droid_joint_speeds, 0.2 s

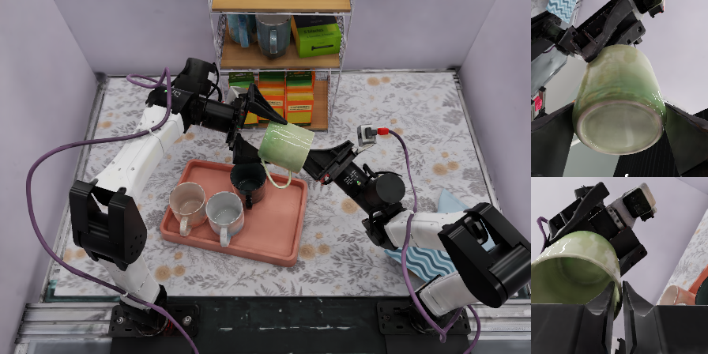R joints 34 84 25 79 -13 75, 283 -26 270, 63 71 32, 45 0 -89, 6. L joints -19 99 93 -49 68 -64, 285 25 314, -10 -94 -32, 43 -33 84, 87. Camera -185 26 975, 50 2 -86, 0 -100 -3

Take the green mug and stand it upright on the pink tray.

[-0.01, 0.01, 0.00, 0.00, -0.01, -0.01, 1.00, 0.00, 0.01, 0.00, 0.00, -0.05, 0.04, 0.50]
